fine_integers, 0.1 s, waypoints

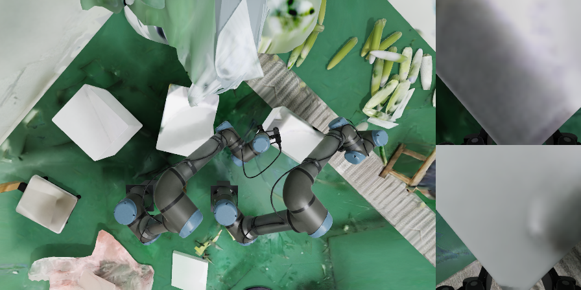R 358 -841 260, -9 33 -94, 96 27 0, 53. L 377 -470 263, 6 -23 -97, -96 -26 1, 54. Camera 452 -213 1565, -10 0 -99, 1 -100 0
35816,-84094,26044,-17255,-22684,-2969,5313,37695,-46976,26257,23670,-18037,2854,5385

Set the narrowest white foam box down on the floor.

35876,-83816,25713,-17185,-22663,-3105,4364,37423,-47583,26390,23503,-18035,2979,4518
